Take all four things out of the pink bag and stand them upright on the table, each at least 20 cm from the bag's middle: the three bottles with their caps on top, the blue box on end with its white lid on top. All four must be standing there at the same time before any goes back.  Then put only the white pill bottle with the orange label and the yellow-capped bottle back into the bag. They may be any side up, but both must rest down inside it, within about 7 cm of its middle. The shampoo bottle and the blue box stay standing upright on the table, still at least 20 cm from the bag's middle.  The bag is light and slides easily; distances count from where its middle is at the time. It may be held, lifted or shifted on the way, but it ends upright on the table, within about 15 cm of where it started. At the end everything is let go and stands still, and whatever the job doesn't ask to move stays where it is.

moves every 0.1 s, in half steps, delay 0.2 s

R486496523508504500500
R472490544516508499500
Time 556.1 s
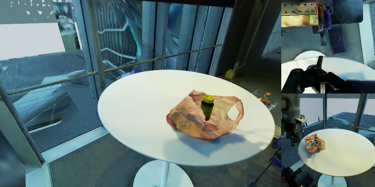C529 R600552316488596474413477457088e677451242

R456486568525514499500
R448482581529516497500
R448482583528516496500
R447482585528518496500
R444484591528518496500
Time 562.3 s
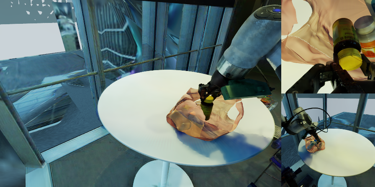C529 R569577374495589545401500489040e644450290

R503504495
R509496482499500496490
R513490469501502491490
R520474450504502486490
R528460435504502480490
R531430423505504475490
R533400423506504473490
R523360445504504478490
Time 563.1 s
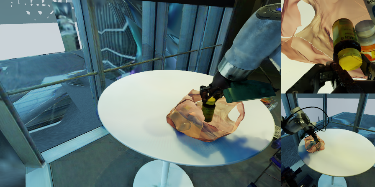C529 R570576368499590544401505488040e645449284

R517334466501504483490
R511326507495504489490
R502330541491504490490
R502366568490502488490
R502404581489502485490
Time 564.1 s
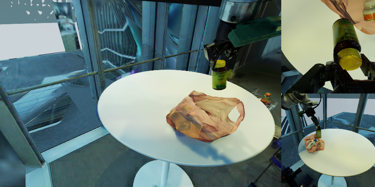C529 R571540377514591540403520490040e647446274

R489496579
R479504580499500504490
R470510580502498508490
R463516589503498510490
R468512573502498508490
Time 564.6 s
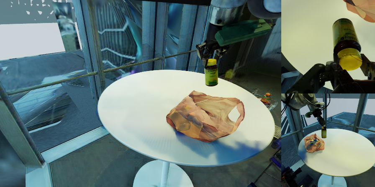C529 R569543390513591539402519490040e644449286

R467518575502500508490
R461522577503500510490
R457526584504500513490
R463518570504502511490
R464524572504504511490
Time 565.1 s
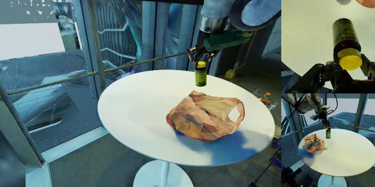C529 R565550403508591540402514488040e641453297

R462528573504504511490
R457532578506502513490
R462524566505502511490
R463532562505504511490
R463532555504504511490
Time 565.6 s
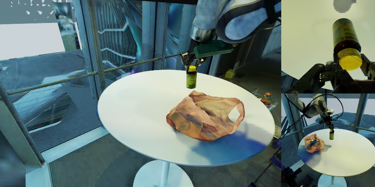C529 R560559414502591541401508487040e638460308

R464530553505504511490
R467526550505502511490
R474518544505504509490
R479512534504504507490
R483506526504504507490
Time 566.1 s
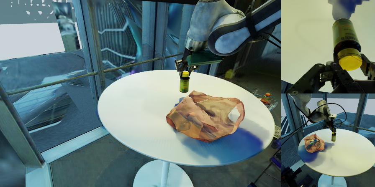C529 R556569421498591542401503487040e635466316

R486500521504504505490
R486496517504504505490
R488494516506504505490
R488494516506504505490
R490496516504504505490
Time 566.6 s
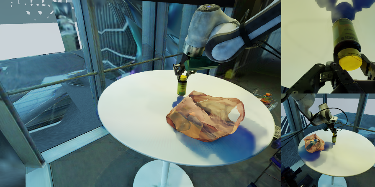C529 R555574423496591542401501487040e634469319

R492492515
R492486515
R491480513
R491478513
R493476513
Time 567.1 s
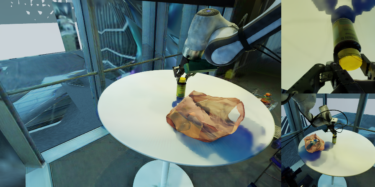C529 R554576423495591542401501487040e633470320

R493476513
R493480511
R495486506
R498492501
hold
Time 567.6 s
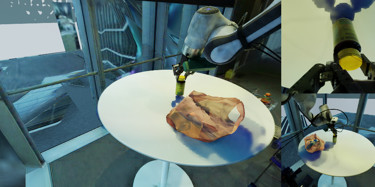C529 R553574425494590544401499489040e633470320

R503500497
R505500496
R505500496
R505500496
R505500496
R505500496
R503500497
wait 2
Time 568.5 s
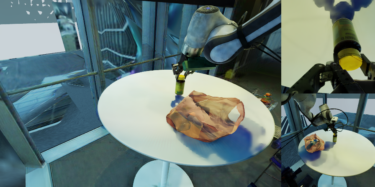C529 R553574425495590544401499489040e633470320

hold
R501508497
R501518497
R501524497
R499528498
R499528503
R495526506
R495520506
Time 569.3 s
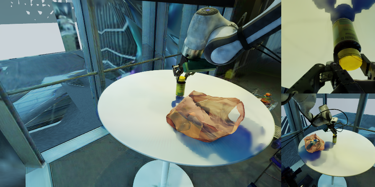C529 R554576424496590543401500489040e633471320

R494516506
R492512507503498501517
R492510507503498501517
R492510507503498501518
R492510509503500503511
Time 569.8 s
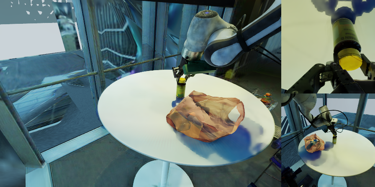C529 R554577424496590543401501489046e633471321

R492508509
R494508506
R495506504
R497504503
hold
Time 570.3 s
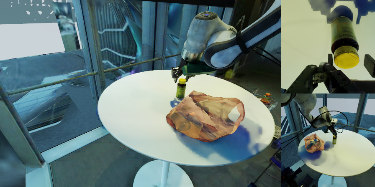C529 R554578424495590544401500489058e632472321

hold
hold
hold
R501472496
R501446491
R506414465492492500500
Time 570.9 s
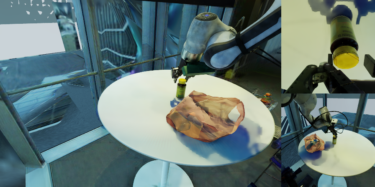C529 R553578425495589544401500489058e632471320

R512388436484484503500
R524396407480478502500
R539416388482478501500
R550444376483478499500
R555468368483478499500
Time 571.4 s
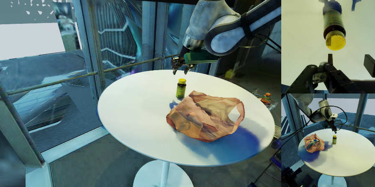C529 R551562420487591540402494482058e636465315

R557480365483478499500
R557484367485480500500
R559488371488480502500
R559490373490480503500
R562494374491478505500
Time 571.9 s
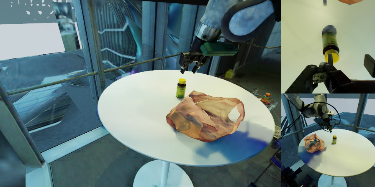C529 R556558401481594529405490472058e643455302

R565496377493480504505
R567500379495480504500
R568500381499482503500
R568504383499480504500
R569506384500478506500
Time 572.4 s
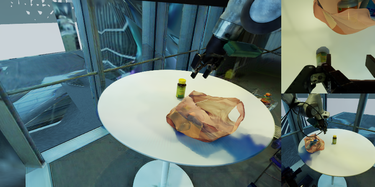C529 R562557383473594520409482462063e646449287

R569508384502478508500
R568512387505476511500
R566516389506474513500
R567518391507472515500
R559524400509474516500
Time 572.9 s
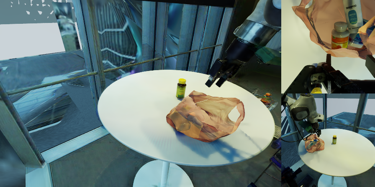C529 R569559364463592514417474450063e649446270

R549528414512476517500
R540530425513480515500
R533528437512482513500
R528524449511486509500
R520520464509488508500
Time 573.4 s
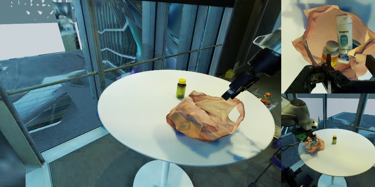C529 R574564351452587511428468439063e653445260

R514518477509492508500
R510518484508492506500
R507520487508494506500
R505524490506494505500
R505528490506494505500
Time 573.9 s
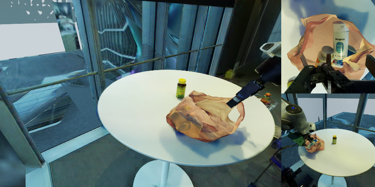C529 R575567347447584512433467434063e655445260

R506526494503494503500
R509520495
R510514497
R506508498
R506506498
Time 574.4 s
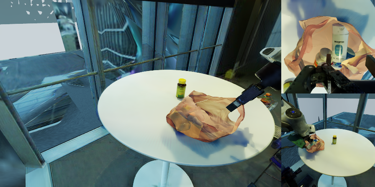C529 R575570346445583511435466432063e654445262

R506506498
R506506498
R506506498
R505504496
R505502496
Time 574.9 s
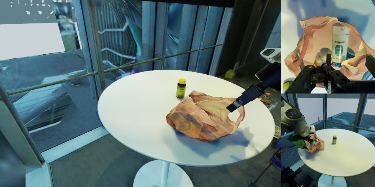C529 R575570346444582511436466431063e654445262

R503502497
hold
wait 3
R482520503502502499500
R466542506
R450566509499504498500
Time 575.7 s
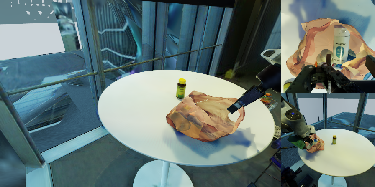C529 R575571346445582512435467431063e653445264

R440582514
R434590523
R432594529
R430592532
R432590531
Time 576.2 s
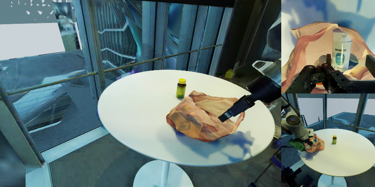C529 R568582345445583514434467432063e645447276

R442574528
R451558525
R463538524
R473522521
R479510519
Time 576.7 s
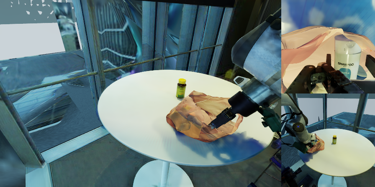C529 R561595347446583512434467432063e635452291

R483504518
R486502515
R488502514
R490502514503502501460
R490502514501502502460
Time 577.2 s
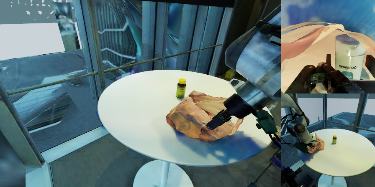C529 R559596348446583512434467432063e633454294

R491502513501502502460
R495502510501500502460
R497502505500500500460
R499500503500500500460
R498498501500500500460
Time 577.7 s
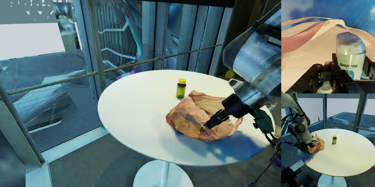C529 R558596350446583513434467433044e633455295

R499498498
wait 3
R508488500502496499490
R515478500503494497490
R521468502506488494490
R529460499509484489490
R543444497512480486490
R555430494515476481490
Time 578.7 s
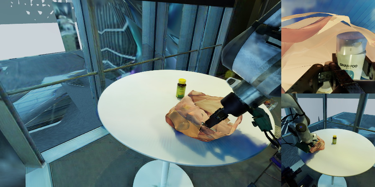C529 R559595351447584512437471428044e634454293

R561412487511484480490
R563412481505492482490
R577390470500500479490
R578384461485514478490
R581378458474526477490e595472347
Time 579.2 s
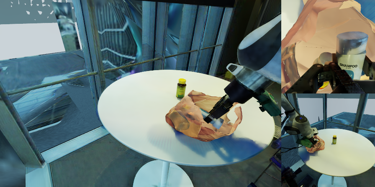C529 R564584354457589514442484420044e641449283

R581386463465536475490e578482365
R580396469463540474490
R568414475460540473490
R553428482458536473490
R545440488456534472490
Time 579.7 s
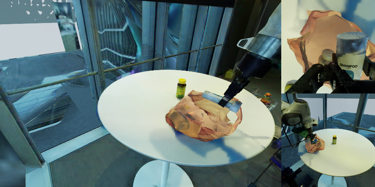C529 R573564350468595502428478434044e652445267

R540446494453530471490
R537452499451526469490
R532458503449524470490
R537454512446520468490
R543446518446518468490
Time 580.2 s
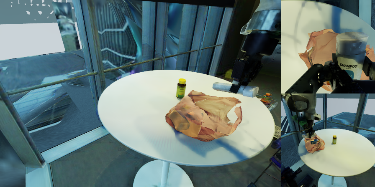C529 R578552348480596481415473454044e652445268

R559446530447516470490
R574446538447516472490
R566462532457514478490
R575480533457514478490
R585496530455512476490
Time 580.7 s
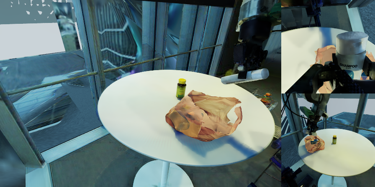C529 R586543352489588455409473470044e650448283

R574500523462510478490
R579512526459510477490
R584518527457512476490
R571514520462510478490
R574522523459510477490
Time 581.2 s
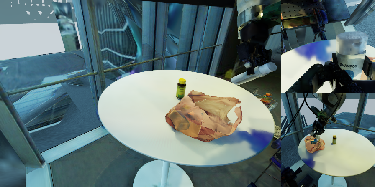C529 R598545358492577437405475481044e649453299

R579526524455512476490
R569520519462508478490
R572526522460510479490
R574532521455510476490
R564522518462508478490
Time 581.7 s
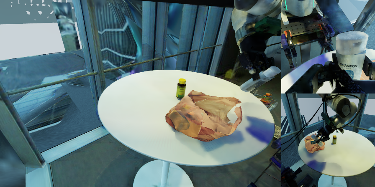C529 R609552362494562422402480492044e649462315

R565532520460508479490
R567540519460508479490
R564538518460508479490
R557546516460508479490
R548546514462508480490
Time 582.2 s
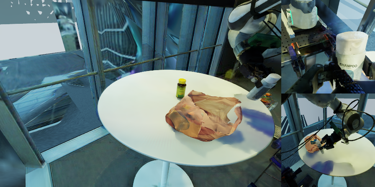C529 R618562365493545411401487501044e649475328

R539540511467506481490
R532530509470506484490
R526516509475504487490
R521506506479504488490
R518500505484502488490
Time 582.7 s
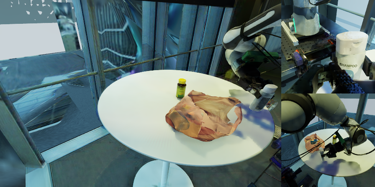C529 R623574367492530405400494507044e650490338

R515494502486502490490
R515492500487502491490
R515492500487502491490
R514494498487504491490
R514492498487504491490
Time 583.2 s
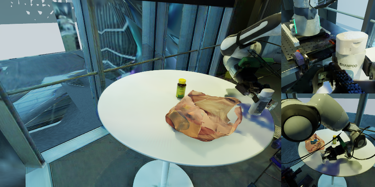C529 R624578368492527404400496507044e650497342

R514488498487504491490
R514480498487502493490
R512476498489502493490
R512474498489502493490
R511474496491502492490
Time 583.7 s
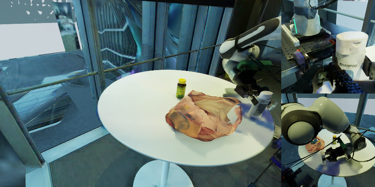C529 R624580368492525403400497508044e650500343

R510478497492504494490
R508486498495502497490
R504494499
hold
R496502499
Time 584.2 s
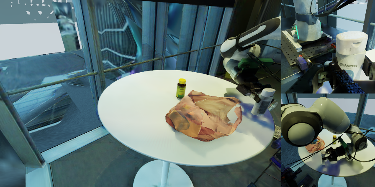C529 R626577368492521403400501509044e651500343

R495502497
R496500499
hold
hold
hold
hold
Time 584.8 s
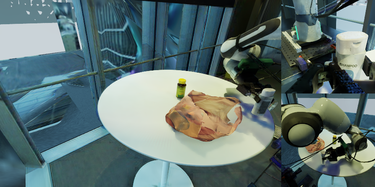C529 R626577367492521403400500509044e651501343

hold
R502520499
R502540499
R502548499
R501550502
R501542504
R502532506
R502524506
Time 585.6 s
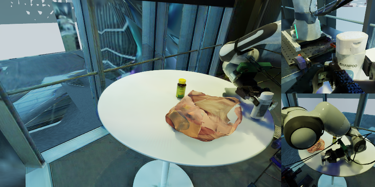C529 R625582367491519402400501509044e651503344

R504518505
R504514505506500500524
R504514505506500500524
R504512505506500500524
R504512505504500501517
